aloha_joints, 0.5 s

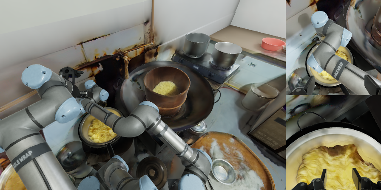R joints -37 -151 -36 -81 89 45, 630 362 814, 3 0 -100, 14 -99 1, 51. L joints -46 -54 -101 -91 71 41, 369 293 1245, 50 2 -87, -3 -100 -4, 88. Camera -101 -38 1747, 69 1 -72, -1 -100 -3
[-0.811, -0.938, -1.769, -1.596, 1.237, 0.718, 1.00, -0.643, -2.640, -0.633, -1.421, 1.547, 0.783, 0.58]

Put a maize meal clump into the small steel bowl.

[-0.811, -0.938, -1.769, -1.596, 1.237, 0.718, 1.00, -0.643, -2.699, -0.705, -1.288, 1.547, 0.765, 0.70]
